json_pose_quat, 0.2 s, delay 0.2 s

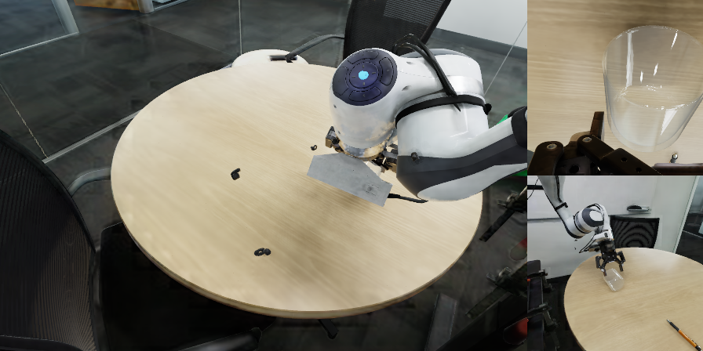R 521 3 72, 0 -58 -81, 100 0 0, 88. Camera 445 538 512, 37 -61 -70, -85 -53 1
{"arm": {"position": [0.521, 0.003, 0.072], "rotation": [0.216, 0.675, 0.673, -0.214], "gripper": 0.088}}

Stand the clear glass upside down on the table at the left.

{"arm": {"position": [0.517, 0.000, 0.075], "rotation": [0.064, 0.703, 0.706, -0.061]}}
